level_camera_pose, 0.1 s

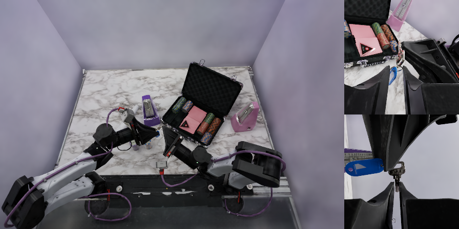R -46 684 326, -81 -20 55, 11 -97 -19, 7. L -86 692 322, 91 1 42, 38 -47 -80, 19. Camera 905, -1 86 50, 100 2 0
R489671332419480555511403481007 L478673331591501542538453420019

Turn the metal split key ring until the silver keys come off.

R489671332420479556512403480000 L479672330591501540531432433006
